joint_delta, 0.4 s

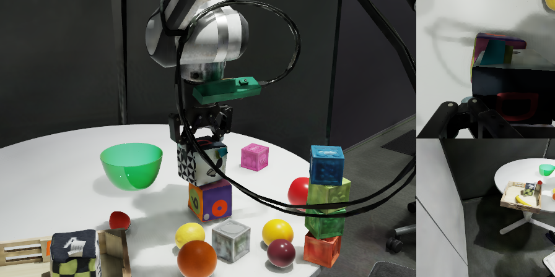R joints -21 43 -14 -90 14 134 -12, 590 -385 141, 1 -1 -100, 49 87 0, 69. Camera 56 496 568, 47 -81 -36, -86 -51 0

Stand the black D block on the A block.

R559420489434484477586460
